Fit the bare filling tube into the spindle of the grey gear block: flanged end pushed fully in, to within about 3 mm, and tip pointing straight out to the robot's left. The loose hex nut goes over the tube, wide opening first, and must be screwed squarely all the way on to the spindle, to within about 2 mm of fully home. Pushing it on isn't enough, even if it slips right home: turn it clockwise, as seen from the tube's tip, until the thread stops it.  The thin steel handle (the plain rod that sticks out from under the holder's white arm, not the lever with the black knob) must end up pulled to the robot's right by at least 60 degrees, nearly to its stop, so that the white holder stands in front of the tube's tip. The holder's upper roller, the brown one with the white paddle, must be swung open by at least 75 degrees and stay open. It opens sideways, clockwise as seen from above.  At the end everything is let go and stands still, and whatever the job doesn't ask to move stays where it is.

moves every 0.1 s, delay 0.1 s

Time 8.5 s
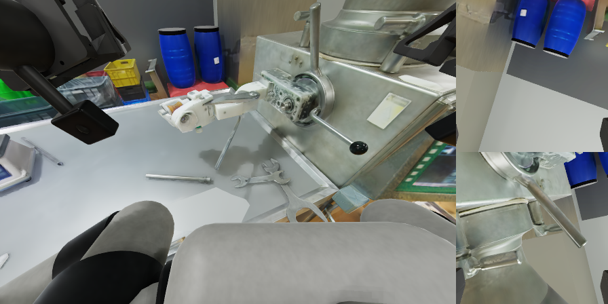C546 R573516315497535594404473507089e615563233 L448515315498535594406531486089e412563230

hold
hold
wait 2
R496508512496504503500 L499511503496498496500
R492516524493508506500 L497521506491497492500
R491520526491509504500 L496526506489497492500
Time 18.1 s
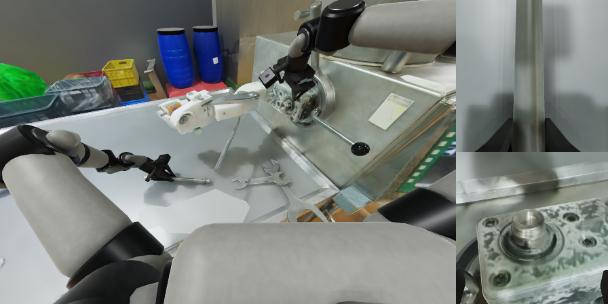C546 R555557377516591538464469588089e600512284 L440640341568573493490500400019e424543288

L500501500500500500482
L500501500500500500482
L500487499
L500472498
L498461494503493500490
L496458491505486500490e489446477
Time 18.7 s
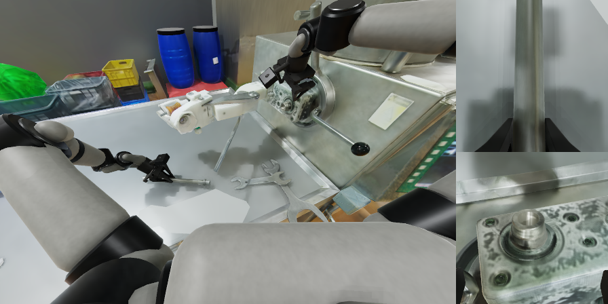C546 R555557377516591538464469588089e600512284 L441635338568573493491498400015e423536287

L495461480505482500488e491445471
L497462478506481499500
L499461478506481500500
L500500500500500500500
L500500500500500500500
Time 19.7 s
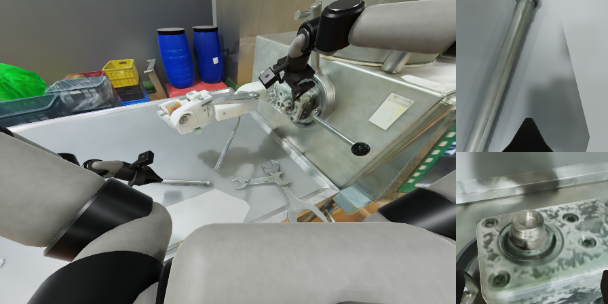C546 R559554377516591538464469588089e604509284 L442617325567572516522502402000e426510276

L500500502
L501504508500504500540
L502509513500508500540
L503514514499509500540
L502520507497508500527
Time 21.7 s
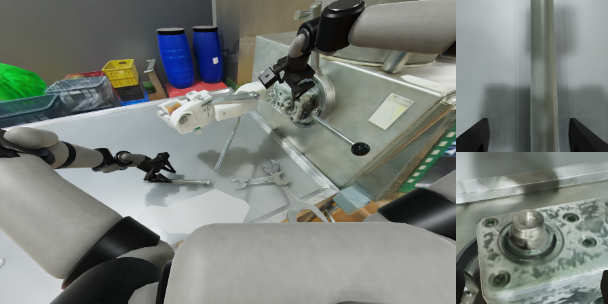C546 R559554377516591538464469588089e604509284 L445633340568573497493503400049e424537282

L500509498
L501505499
L501502500
L501502500
L501502500
L501502500
L501502499
L501502499
L500502499
L500502499
L500502499
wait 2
L500503498499500500494
L500504496498500500494
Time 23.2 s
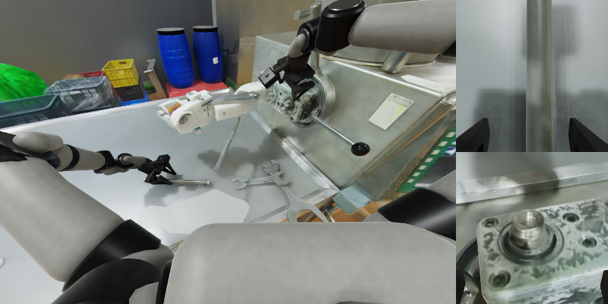C546 R559554377516591538464469588089e604509284 L445636339568573497493502400048e424539282

L499506494498500500493
L499506494497499500500
L499505495498500500460
L499503497498500500460
L500503497499500500475
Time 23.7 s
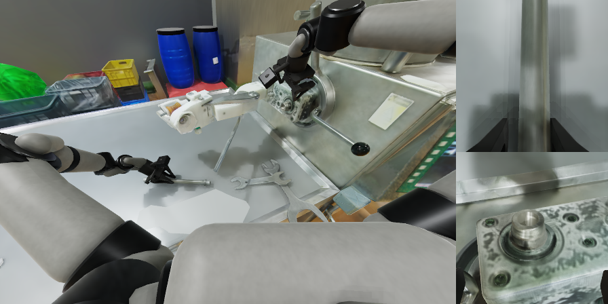C546 R559554377516591538464469588089e604509284 L445637338569573496494501400022e424540282

L499502497499500500482
L499502498499500500482
L499502499499500500482
L500502498
L499502499
L499502499
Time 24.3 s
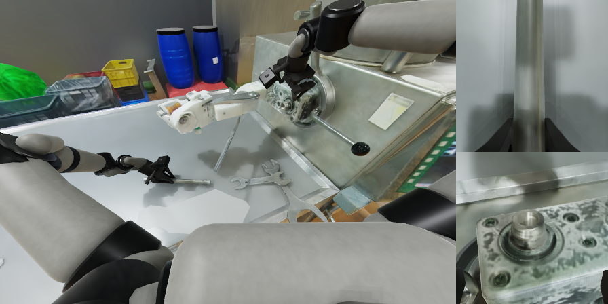C546 R559554377516591538464469588089e604509284 L445637338569572496493500400018e424540282

L500502499
L500502499
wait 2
L500502499
L500490499
L500478499
L499467496502497500490
L498458500506493500490
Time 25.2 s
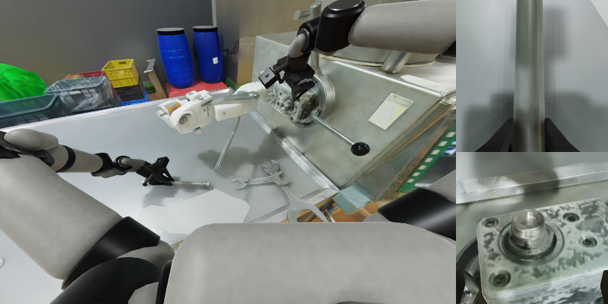C546 R559554377516591538464469588089e604509284 L444635334568573493495496400018e423535281

L498455495508486500490
L497455489508482500490
L500453487509482499490e506446475
L500451491510482500490e513448477
L505450496509483500490
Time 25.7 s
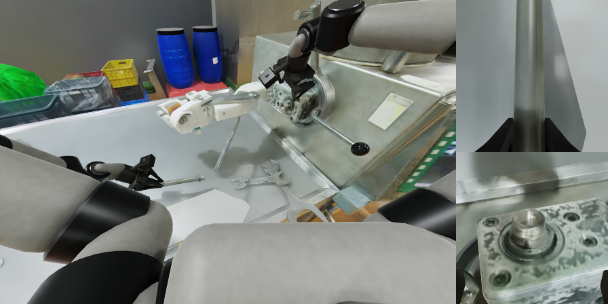C546 R559554377516591538464469588089e604509284 L442618323567573516523500403018e424511272

L507451497508485501490
L512449503509492501490
L515449506508497502490
L522448512508500502490
L526448516508500502490
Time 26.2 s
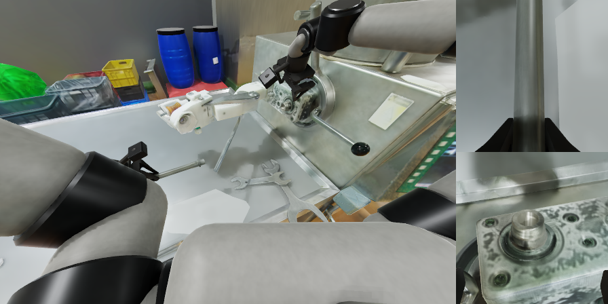C546 R559554377516591538464469588089e604509284 L447598319562572532539508408018e434491264

L529453518507500502490e519472468
L532458519507500503490e512478464
L535465521509500503490
L535472520510500504490
L527480517509498504490e449538435
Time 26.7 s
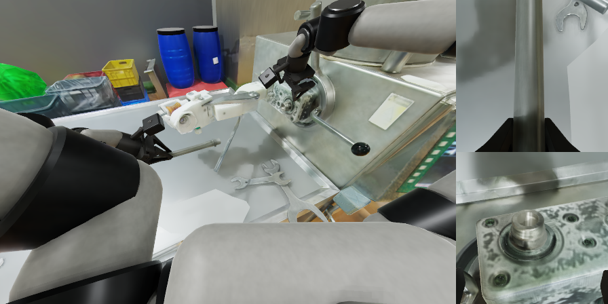C546 R559554377516591538464469588089e604509284 L461581325557573538539517409018e441481252

L535476523511500502490e444555446
L546473528513502502490
L544473528513503503490
L538478525512501504490
L538481522511501504490
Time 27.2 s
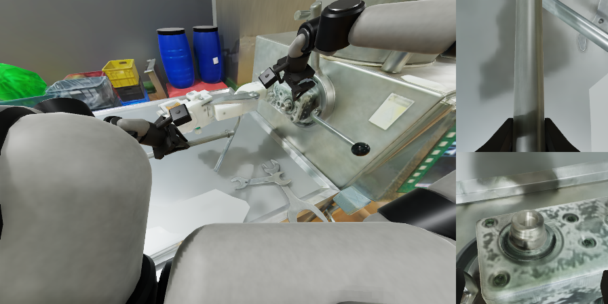C546 R559554377516591538464469588089e604509284 L474576333549573547541529413018e423499238

L538481521510501504490
L538481521510501504490
L539483520510500504490
L537485518509501503490
L538485518510501504490
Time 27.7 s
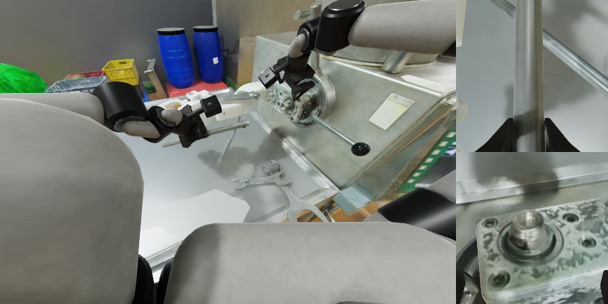C546 R559554377516591538464469588089e604509284 L489573342541572556539542418018e419511252

L537485520512500506490
L532485517511501505490e513507535
L531486518513501507490e519502536
L531482523516499510490
L530482519514501506490
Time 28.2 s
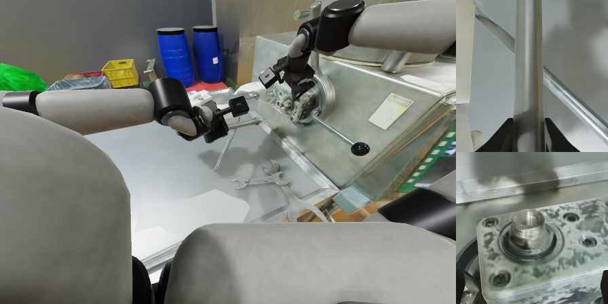C546 R559554377516591538464469588089e604509284 L503571349531568566534557425018e423518270

L530489513511502506490
L522490516512499508490
L526488517513500507490
L520488509509502503490
L514489509507501503490
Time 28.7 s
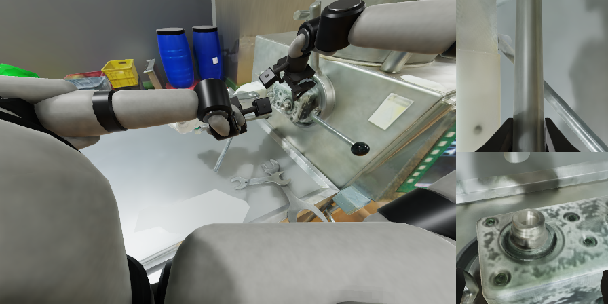C546 R559554377516591538464469588089e604509284 L515570355524561575526570434018e433525286

L511489510508499504490
L514489510509500503490e513516516
L515490507507501501490
L511495505505501502490
L511494505505501502490
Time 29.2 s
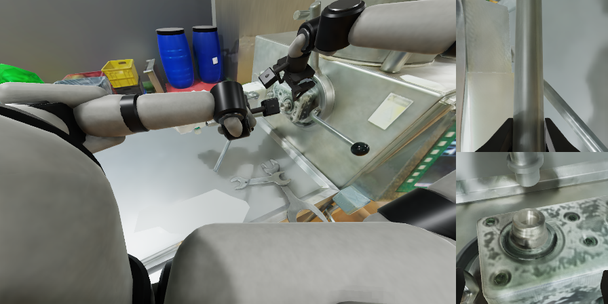C546 R559554377516591538464469588089e604509284 L519569358520557580522577440018e438530292

L509491507506500502490e509515509
L509489508507500502490e509517509
L510495503504501500490
L508497499
L504494501
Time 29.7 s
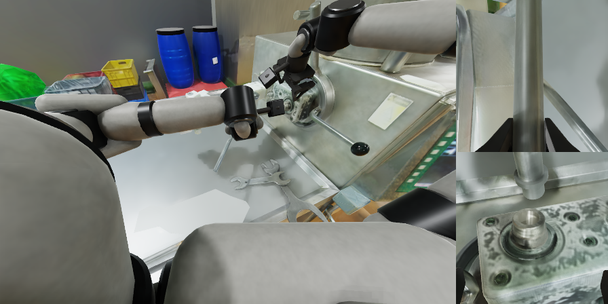C546 R559554377516591538464469588089e604509284 L521568360517554582519580444018e441535295

L503493502
L503493502
L503493502
L502495501
L502496501
L502496501
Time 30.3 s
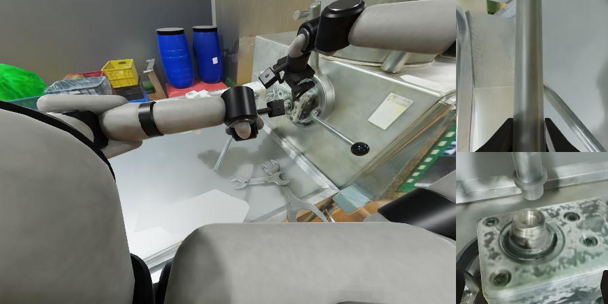C546 R559554377516591538464469588089e604509284 L521568360517554583519581444018e441535295

L502497501
hold
hold
hold
L503500500
L505500500
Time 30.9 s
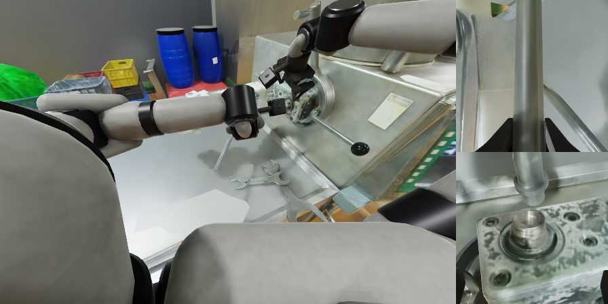C546 R559554377516591538464469588089e604509284 L522567360518553583519581445018e442535295

L505500500
L503501501e506516505
L504502501e508519506
L505508498
L507510496496500500490
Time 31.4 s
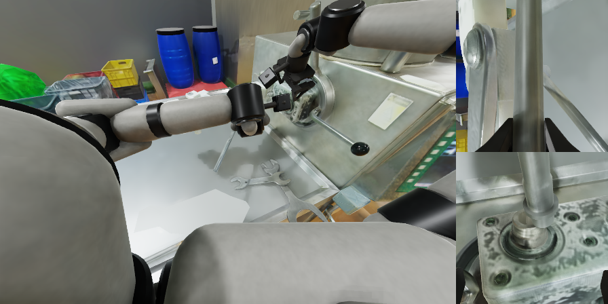C546 R559554377516591538464469588089e604509284 L525564361518550585520583447018e444538297

L505506500
L506505501
L505503499
L505500496
L504500497e504510502
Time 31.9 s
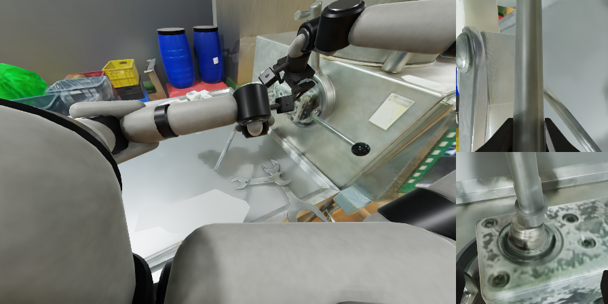C546 R559554377516591538464469588089e604509284 L526564361516552584519582446018e446540299

L504501497e503510501
L504503497
L504505497
L504504497
L504504497
L504503497
L504503498
L503502498
L505504497
L505505495
L506507494
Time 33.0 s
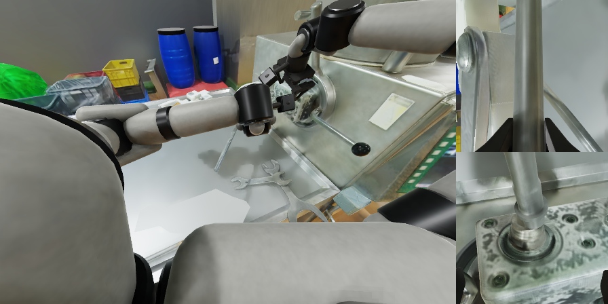C546 R559554377516591538464469588089e604509284 L527564361516552584519582446018e447542299

L506506495
L502504498
L500503498
L499504498
L499504499
L499504499
L499504499
L499504499
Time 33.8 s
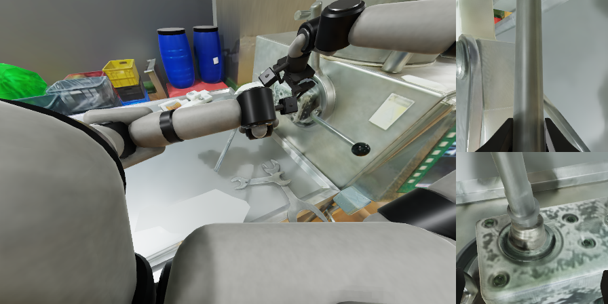C546 R559554377516591538464469588089e604509284 L529565359517552584520581445018e448544299

L499503499
L500502498
L500501498
L500503500500502499490
L499506503501503497490
